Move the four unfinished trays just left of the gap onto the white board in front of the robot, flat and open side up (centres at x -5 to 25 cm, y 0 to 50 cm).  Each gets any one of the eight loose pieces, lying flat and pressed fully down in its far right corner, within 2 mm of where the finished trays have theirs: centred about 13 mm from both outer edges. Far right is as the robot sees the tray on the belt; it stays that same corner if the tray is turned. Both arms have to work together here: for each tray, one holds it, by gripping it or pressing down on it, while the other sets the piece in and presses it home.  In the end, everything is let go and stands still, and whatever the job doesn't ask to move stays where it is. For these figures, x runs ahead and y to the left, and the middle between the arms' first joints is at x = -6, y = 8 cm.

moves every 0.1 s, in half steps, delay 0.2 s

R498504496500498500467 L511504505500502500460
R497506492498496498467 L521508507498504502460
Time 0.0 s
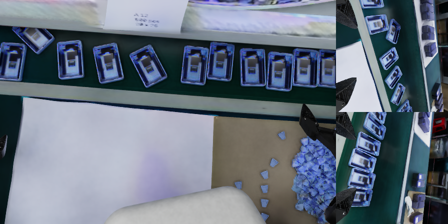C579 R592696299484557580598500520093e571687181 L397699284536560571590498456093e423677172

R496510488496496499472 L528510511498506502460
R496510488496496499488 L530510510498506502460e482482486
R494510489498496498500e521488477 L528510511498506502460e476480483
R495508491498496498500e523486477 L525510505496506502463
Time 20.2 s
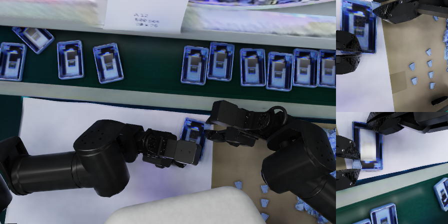C579 R527729285452587513525500597017e607673215 L515733263551585487476499403002e408674245

hold
L499502504
L499502504
L499502504
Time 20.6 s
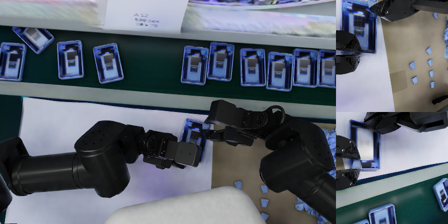C579 R526729285452587512525500597017e606674215 L515734263551585487475500403002e408674245

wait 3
R500506502
R500510500
R500512500
R500508498
R500506498
R500508498
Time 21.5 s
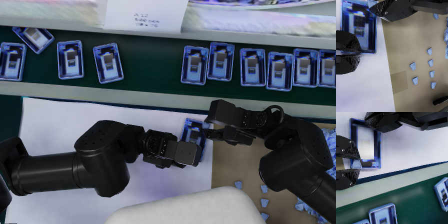C579 R526730285452587513525500597017e606674215 L515734263551585487475500403002e408674245

R500506498
hold
hold
hold
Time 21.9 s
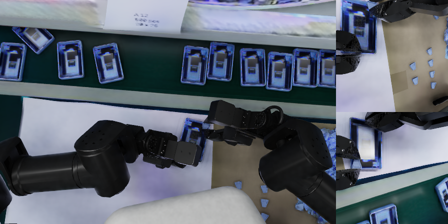C579 R526731285452587513525500597017e606674214 L515734263551585487475500403002e408674245

R500500498500498500514
R500500498500498500507
R500500498500500500505
hold
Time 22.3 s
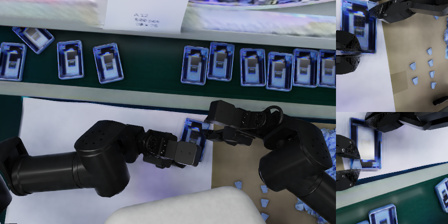C579 R526731285452587513525500597022e606674214 L515734263551585487475500403002e408674245

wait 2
R500496500
R500492498
R500492498
R500496500
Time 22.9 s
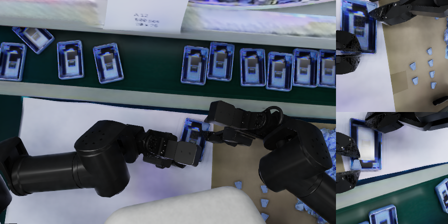C579 R526731285452587513525500597025e606674214 L515734263551585487475500403002e408674245

hold
hold
R502498502500500500475
R502498502500500500475
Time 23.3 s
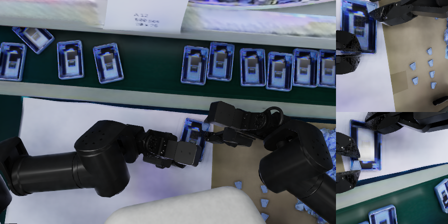C579 R526731285452587513525500597025e606674214 L515734263551585487475500403002e408674245

R500498502500500500483
hold
hold
hold
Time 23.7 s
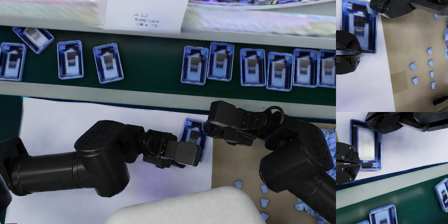C579 R526730285452587513525500597000e606674214 L515734263551585487475500403002e408674245

R500506498
R500510498
R500510500
R500508500
R498510500
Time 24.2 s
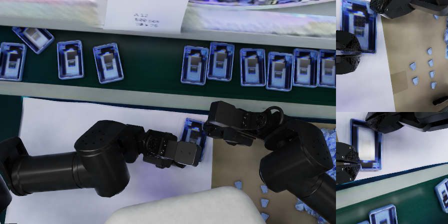C579 R526731285452587513525500597000e606674214 L515734263551585487475500403002e408674245

R500510498
R500510498
R500510500
R500510500
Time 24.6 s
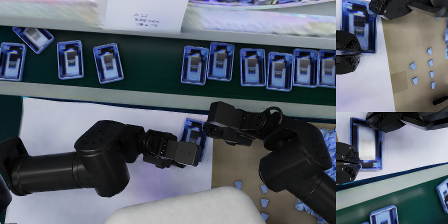C579 R526733285452587513525500597000e606674214 L515734263551585487475500403002e408674245

R500508500
R498506498
R498506498
R500508498
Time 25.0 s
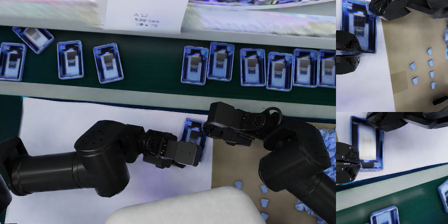C579 R526734285452587513525500597000e606674213 L515734263551585487475500403002e408674245

R500510498
R500500500
hold
hold
